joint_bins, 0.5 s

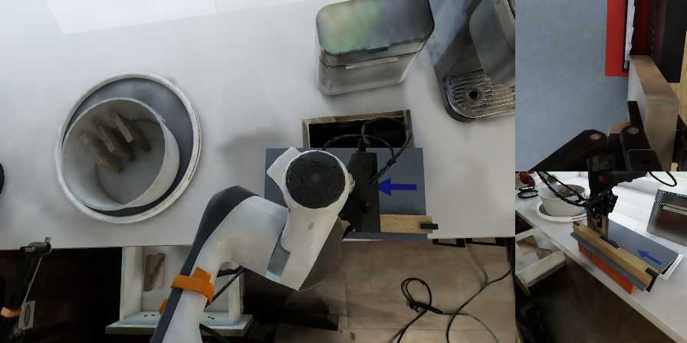R joints -7 0 -12 -121 -2 122 -112, 514 -181 164, -1 -2 -100, -100 -6 1, 17. Camera 456 -173 881, 17 17 -97, 9 -98 -16

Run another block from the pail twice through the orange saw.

131 124 132 123 127 128 136 0
